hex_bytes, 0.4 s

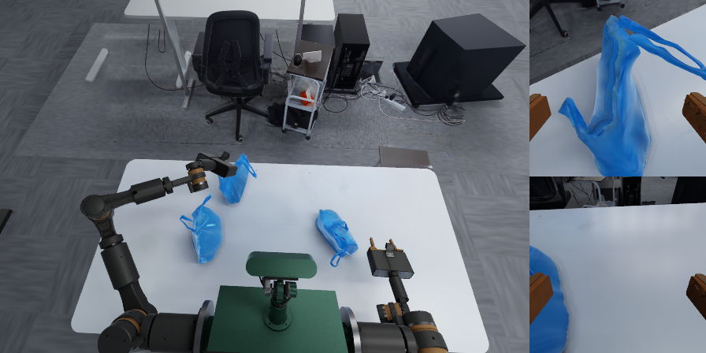R 478 1079 309, 5 37 93, 100 3 -7, 72. L -159 987 621, 29 80 52, 87 0 -48, 71. Camera 1210, 0 87 50, 100 0 0

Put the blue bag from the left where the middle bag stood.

8008008008008008000007CA8268437FE801806019
